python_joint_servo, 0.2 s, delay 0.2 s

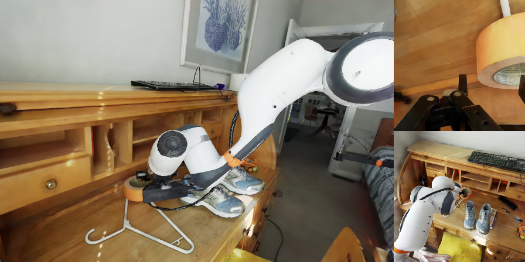R joints -3 52 7 -83 -85 150 108, 818 -8 83, 59 -42 -69, 58 81 0, 55. Camera 345 464 473, 52 -81 -26, -83 -56 9
arm.servo_j([-0.050, 0.912, 0.125, -1.446, -1.487, 2.617, 1.886])
arm.gripper.move(0.055)

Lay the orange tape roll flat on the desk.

arm.servo_j([-0.009, 1.154, 0.135, -1.110, -1.328, 2.442, 1.821])
